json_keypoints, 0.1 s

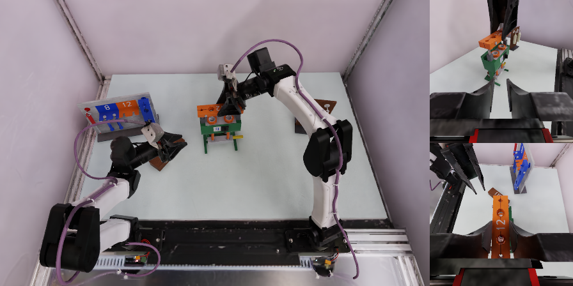R 380 15 245, -10 91 -41, 99 11 0, 38. L 285 142 198, 55 -83 0, -83 -55 0, 28. Camera -179 16 960, 51 2 -86, 1 -100 -1
{"right": {"points": [392.0, -94.3, 294.1, 351.2, 11.4, 245.3, 408.6, 17.8, 245.3]}, "left": {"points": [218.3, 241.9, 198.4, 264.4, 128.6, 197.9, 304.8, 155.3, 198.1]}}

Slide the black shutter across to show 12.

{"right": {"points": [391.1, -95.0, 288.6, 369.2, 12.7, 239.5, 389.0, 14.9, 239.5]}, "left": {"points": [218.3, 241.9, 198.3, 264.6, 128.7, 198.0, 304.6, 155.2, 198.2]}}
